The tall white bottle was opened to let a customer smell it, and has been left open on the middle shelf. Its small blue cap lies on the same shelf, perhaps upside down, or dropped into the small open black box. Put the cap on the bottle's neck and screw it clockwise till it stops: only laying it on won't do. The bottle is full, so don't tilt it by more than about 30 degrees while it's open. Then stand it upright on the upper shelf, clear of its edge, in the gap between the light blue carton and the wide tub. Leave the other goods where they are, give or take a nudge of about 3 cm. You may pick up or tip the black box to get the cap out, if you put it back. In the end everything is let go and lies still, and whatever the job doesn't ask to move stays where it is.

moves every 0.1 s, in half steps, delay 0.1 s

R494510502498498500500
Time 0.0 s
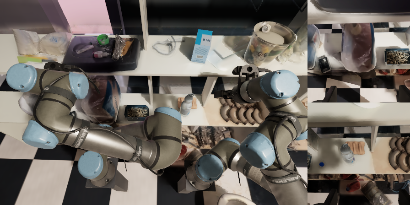C557 R581649358500587549600503495087 L412650367500588547600503496088

R482538509492496504500
R467578519486490509500
R461616530485486515500
R465638534487482519500
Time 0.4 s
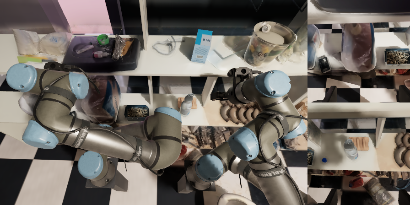C557 R578658360495590544600506499087 L412650367500588547600503496088

R479646533491482524500
R491640526497482526500
R503624518503484524500
R508596508507488520500
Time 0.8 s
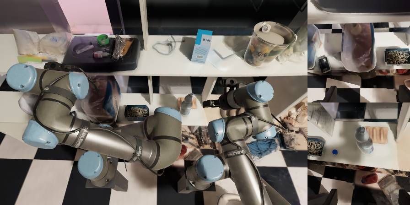C557 R574684365477590538597521510087 L412650367500588547600503496088

R508560504507492512500
R504526502504496506500
R500506502
hold
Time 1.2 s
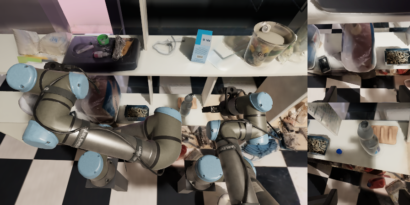C557 R575694366469586540595527515087 L412650367500588547600503496088

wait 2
R498502506
R495504518502494502500
R488510537506484506500
R480518555510476508500
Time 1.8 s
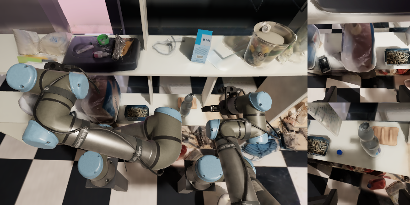C557 R574695368467586540594528518087 L412650367500588547600503496088

R477524569514470509500
R477534579518466509500
R482542583523462511500
R486550583527460513500
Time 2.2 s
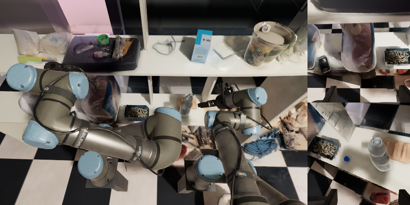C557 R570699381455579541587530538087 L412650367500588547600503496088

R491556578533460513500
R497560572537460512500
R501564560541464512500
R506564548541466512500
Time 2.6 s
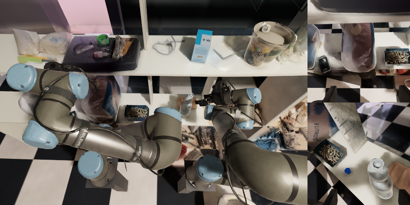C557 R569709394439567542572525565087 L412650367500588547600503496088

R507562534542470510500
R511556522540474508500
R511550512536480508500
R510542504530484507500
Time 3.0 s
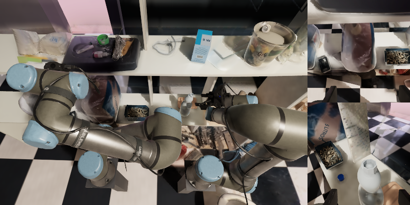C557 R570721401426549545556509583087 L412650367500588547600503496088

R506532500524490505500
R504518500516494501500
R502508500506498502500
hold
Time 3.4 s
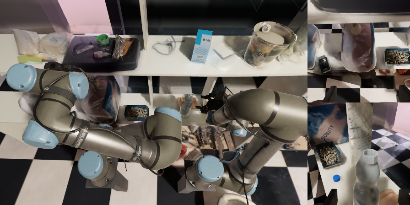C557 R571726401422542547552500586087 L412650367500588547600503496088

hold
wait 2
L500504500
L502514500498504500500
L502530502496510500500
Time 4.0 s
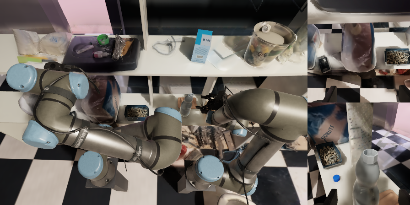C557 R571726401422542547552500586087 L412651367500589547600503496088

L506548504492516500500
L508564506490520500500
L514580509490524502500
L521592515490528504500
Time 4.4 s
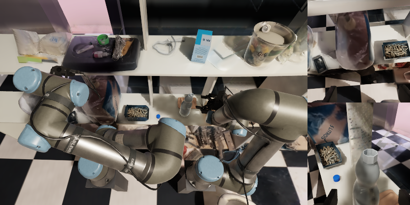C557 R571726401422542547552500586087 L413660368503591542599503486088

L531604519488530507500
L543614522488530507500
L555624522488532509500
L567628519490532510500
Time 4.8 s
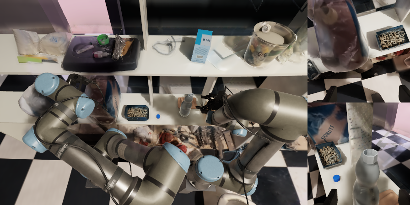C557 R571726401422542547552500586087 L419679371507593535594505467088

L577630511493534512500
L584630502495532512500
L590628492497532512500
L593622482499530512500
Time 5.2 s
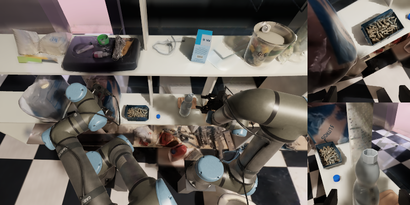C557 R571726401422542547552500586087 L435705373506596529583511446088

L589612470501530512500
L582602462503526512500
L572590457502524510500
L560576457502520508500
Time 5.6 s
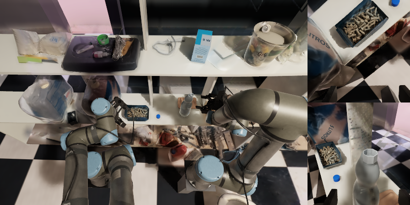C557 R571726401422542547552500586087 L449722368504596529573517434088

L546560460502516506500
L535546468502512504500
L521528479502508502500
L510514492
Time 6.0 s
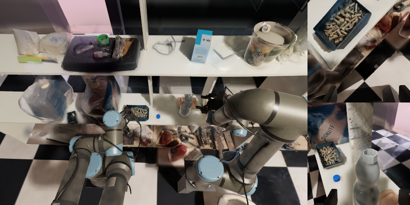C557 R571726401422542547552500586087 L457732361504595530566521427088

L502504498
hold
hold
hold
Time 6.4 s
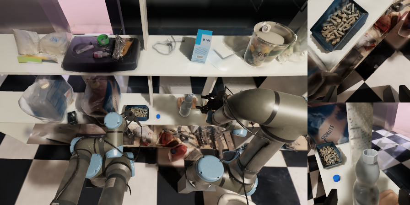C557 R571726401422542547552500586087 L458733360504595531565521427088

L500498500
L504494508498500500500
L511488518496502500500
L517482531494504500500
L524480543492506500500
L532482555490508498500
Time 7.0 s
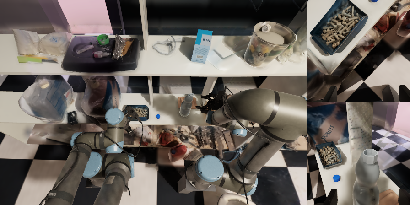C557 R571726401422542547552500586087 L460731364504596528564519425088

L541488564488508499500
L549496574488510501500
L560508581488510503500
L568524587488510503500
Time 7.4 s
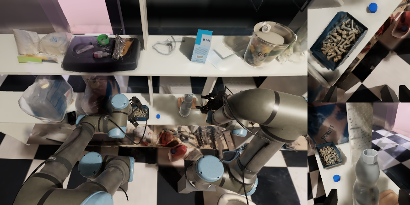C557 R571726401422542547552500586087 L467730376506598520559513421088

L576542587486510503500
L584558586486510503500
L590574578486510505500
L591588570488510505500
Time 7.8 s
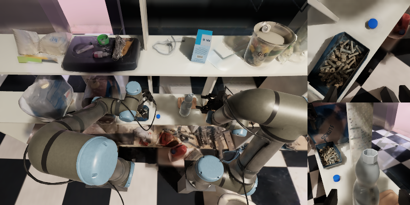C557 R571726401422542547552500586087 L481738391505599512554507416088

L591598558488510505500
L586602548490508504500
L580602537490508504500
L569596527492506504500
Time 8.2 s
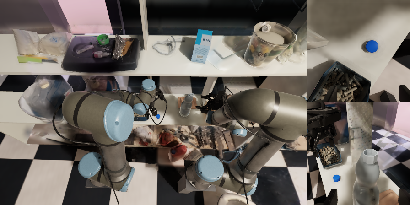C557 R571726401422542547552500586087 L499758402502600503548502413088

L557582518494506504500
L542564510496504502500
L526540505
L512518503
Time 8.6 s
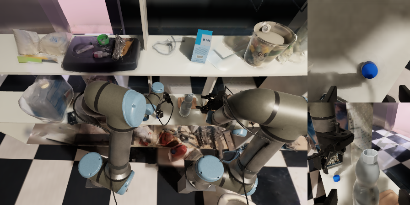C557 R571726401422542547552500586087 L506769404500600500546500411088

L506504502
hold
hold
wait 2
L504506500500500500467
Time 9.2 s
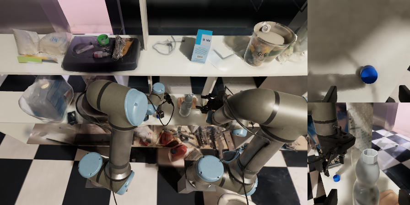C557 R571726401422542547552500586087 L508771404500600500546500411088

L504512498500500500467
L506518496500500500467
L506518496500500500482
L504514496
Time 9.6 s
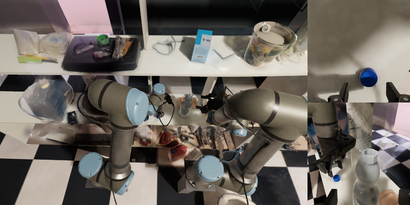C557 R571726401422542547552500586087 L508773404500600500546500411056

L502512496
L502510498
L504512496
L502508496
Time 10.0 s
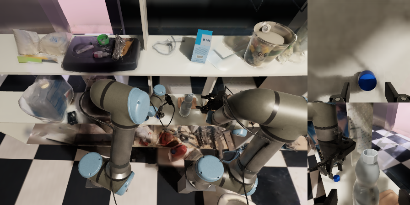C557 R571726401422542547552500586087 L509775404500600500546500411054

L500508498
L500508498
L500510498
L498510498
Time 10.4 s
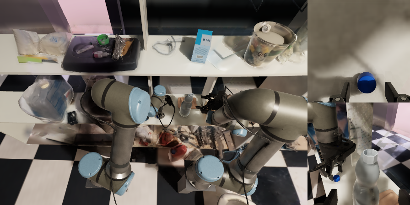C557 R571726401422542547552500586087 L509776404500600500546500411054

L498510500
L498508498
L498508498
L500506500
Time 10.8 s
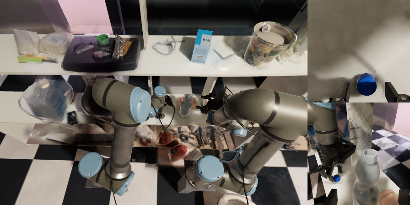C557 R571726401422542547552500586087 L509778404500600500546500411054

L498508500
L498506500
L500506500
L498506500
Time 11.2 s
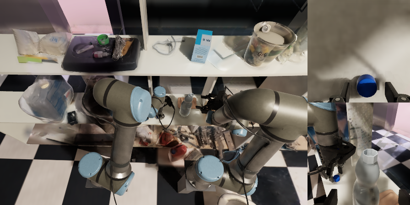C557 R571726401422542547552500586087 L509779404500600500546500411054

L498506500
L498506500
L498506498
L498504498
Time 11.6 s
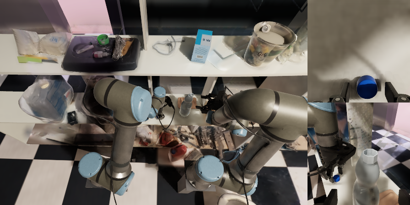C557 R571726401422542547552500586087 L509780404500600500546500411054

L498502498
L498502500
L498502500500500500460
L500502500500500500460
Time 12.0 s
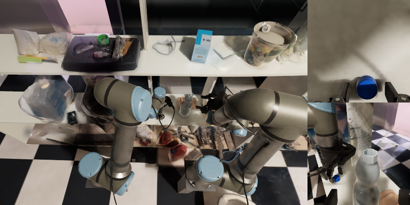C557 R571726401422542547552500586087 L509780404500600500546500411054

L500502500500500500460
L500502500500500500461
L500500500500500500470
L500500500500500500470
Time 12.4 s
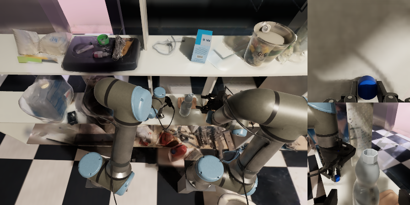C557 R571726401422542547552500586087 L509780403500600500546500411030

L502476492500498500470
L503452486
L510424464500492500490
L514418449500488500490
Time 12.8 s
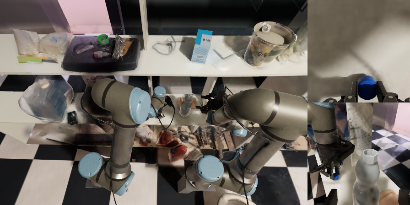C557 R571726401422542547552500586087 L509775402500600500547500412030

L519414425500482500490
L520418417500482500490
L524418409500480500490
L524420409500480500490
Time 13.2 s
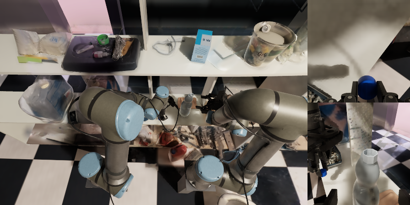C557 R571726401422542547552500586087 L513761389500600500556500417030

L522420407500478500490
L522420407500478500490
L522416413500478500490
L522410417500476500490
